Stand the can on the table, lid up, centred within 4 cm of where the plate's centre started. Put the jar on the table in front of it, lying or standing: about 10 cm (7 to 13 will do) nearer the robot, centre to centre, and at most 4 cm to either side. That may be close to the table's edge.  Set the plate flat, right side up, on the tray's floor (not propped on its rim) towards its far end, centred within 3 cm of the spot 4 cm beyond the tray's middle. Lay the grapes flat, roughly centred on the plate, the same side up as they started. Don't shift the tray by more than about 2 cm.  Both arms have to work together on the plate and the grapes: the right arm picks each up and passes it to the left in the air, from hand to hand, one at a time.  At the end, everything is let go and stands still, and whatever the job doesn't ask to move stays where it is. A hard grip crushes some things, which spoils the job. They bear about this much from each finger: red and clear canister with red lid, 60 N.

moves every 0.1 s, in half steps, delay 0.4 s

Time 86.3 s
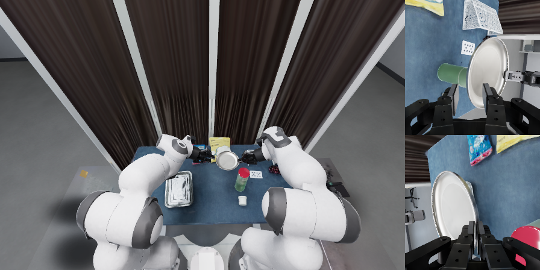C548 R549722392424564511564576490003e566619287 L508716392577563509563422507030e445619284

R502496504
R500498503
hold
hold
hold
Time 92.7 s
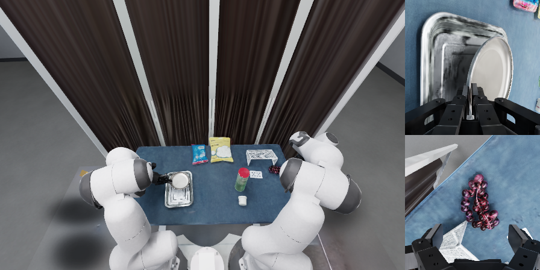C548 R641755405483597515431499427077e589632315 L439773386568572514570430515003e428630317

R514506505501502493500 L494502500
R513500509502500491500 L496502502
R512500508502500491500
R510502506501500493500
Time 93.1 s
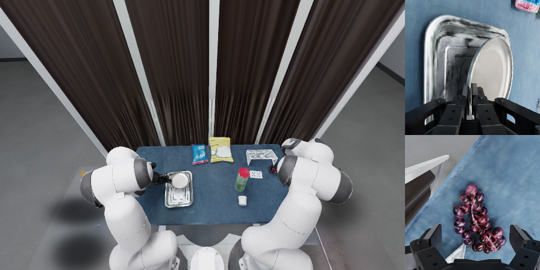C548 R640767404485598511427496432077e591637321 L439773386568572514571431514003e428631318

R507504504
R504504501
R503504500
R503506500
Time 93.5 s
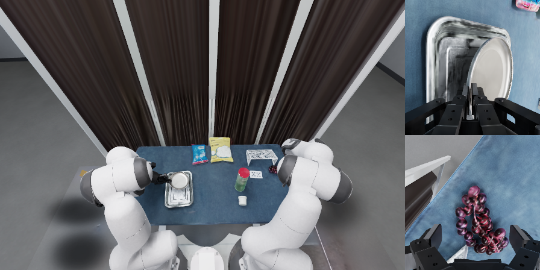C548 R641767405486598512426498433077e591637321 L438773386568572513570430513003e427631318

R501504498
R501504498
hold
hold
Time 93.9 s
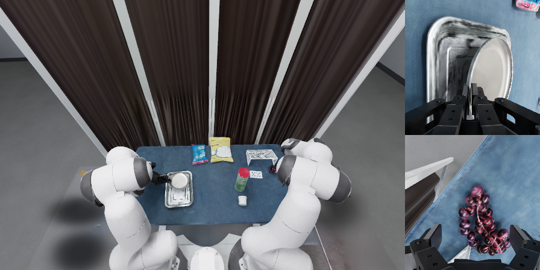C548 R641767405488599512426499432077e590637322 L438773386569572513570430513003e427631318

hold
hold
R500514500500498500500 L498510496503500500497
R499530502500496500500 L495522493507500498497
